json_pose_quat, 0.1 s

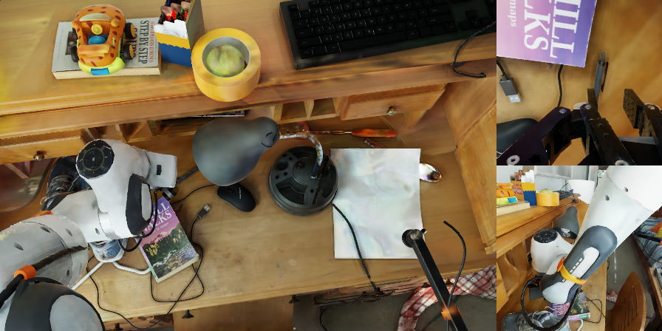R 626 110 52, 23 -20 -95, 79 62 6, 34. Camera 244 -69 1115, 36 -1 -93, -4 -100 0
{"arm": {"position": [0.626, 0.110, 0.052], "rotation": [0.149, 0.437, 0.886, -0.041], "gripper": 0.034}}

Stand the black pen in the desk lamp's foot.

{"arm": {"position": [0.619, 0.110, 0.053], "rotation": [0.136, 0.451, 0.881, -0.044]}}
